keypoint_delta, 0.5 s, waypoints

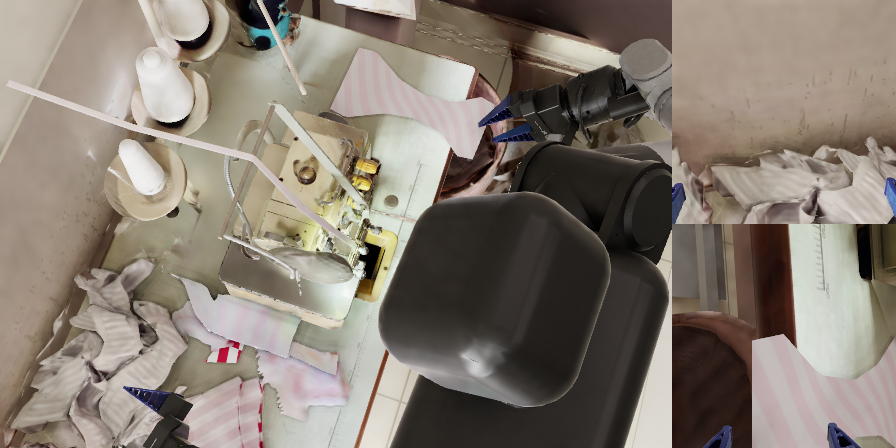R 279 1241 552, -78 61 -13, -62 -74 25, 50. L -310 1041 34, -83 24 51, 52 -1 85, 103. Camera 1275, 0 96 29, 100 0 0

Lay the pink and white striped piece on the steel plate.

R468533495496497505502504505
